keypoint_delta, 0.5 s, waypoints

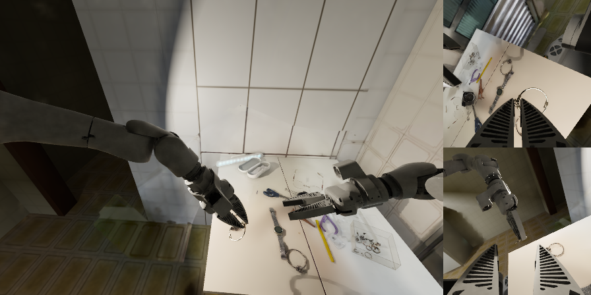R 205 434 345, -94 34 -1, 16 46 87, 76. L 68 504 350, 57 82 -2, -73 50 -47, 12. Base. Camera 648, 0 54 84, 100 -1 0

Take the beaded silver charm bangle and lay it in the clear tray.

R414517482499420501473435505 L425480497597404504570392501 B500500500
